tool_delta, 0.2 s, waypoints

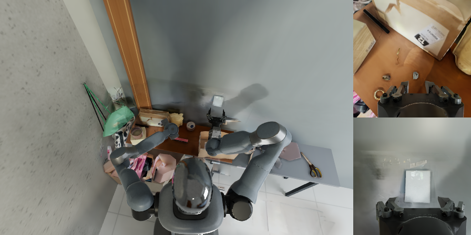R 249 1028 745, 19 7 98, 98 -1 -19, 81. L -118 1325 715, -21 90 37, 87 0 49, 35. Camera 1373, -2 83 55, 100 2 0

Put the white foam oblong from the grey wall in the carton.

R502500506498503501502 L500500500500500500501
